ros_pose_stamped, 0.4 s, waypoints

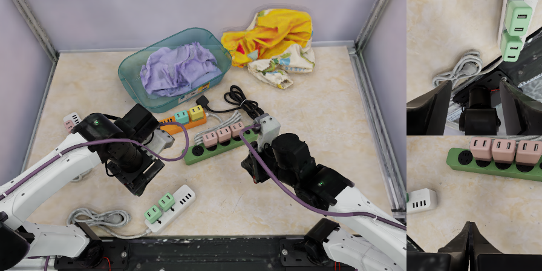R 201 -116 155, 62 59 -52, 54 -80 -26, 0. L 148 172 163, 11 -10 -99, -70 -71 0, 59. Camera -171 -41 951, 50 4 -87, 0 -100 -5
right_pose: {position: {x: 0.2006, y: -0.1158, z: 0.1554}, orientation: {x: -0.850, y: -0.197, z: -0.421, w: 0.248}}
right_gripper: {position: 0.0000}
left_pose: {position: {x: 0.1485, y: 0.1720, z: 0.1632}, orientation: {x: 0.923, y: -0.378, z: 0.070, w: 0.028}}
left_gripper: {position: 0.0586}

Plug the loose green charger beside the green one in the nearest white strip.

right_pose: {position: {x: 0.2006, y: -0.1158, z: 0.1555}, orientation: {x: -0.850, y: -0.196, z: -0.421, w: 0.248}}
left_pose: {position: {x: 0.1559, y: 0.1665, z: 0.1640}, orientation: {x: 0.917, y: -0.386, z: 0.088, w: 0.037}}
left_gripper: {position: 0.0597}
